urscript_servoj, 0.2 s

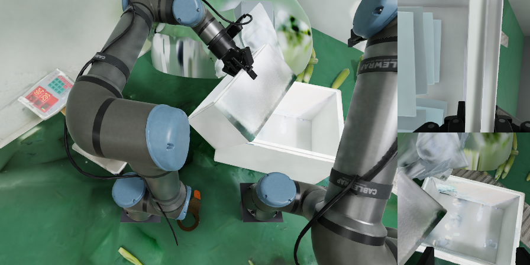R joints -103 -60 -84 -99 96 -13, 286 -425 826, 47 -1 -88, 1 -100 1, 88. L joints -101 -94 -86 -126 39 41, 332 -163 653, -50 -71 -50, -26 -43 87, 24. Camera -194 17 1204, 49 -1 -87, 0 -100 0
servoj([-1.8032, -1.0552, -1.4732, -1.7290, 1.6820, -0.2241]) # right
rq_move(0) # right
servoj([-1.7629, -1.6422, -1.5003, -2.2071, 0.6833, 0.7131]) # left
rq_move(184) # left

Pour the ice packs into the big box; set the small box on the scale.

servoj([-1.7922, -1.6619, -1.4853, -2.1755, 0.6590, 0.6818]) # left
rq_move(254) # left
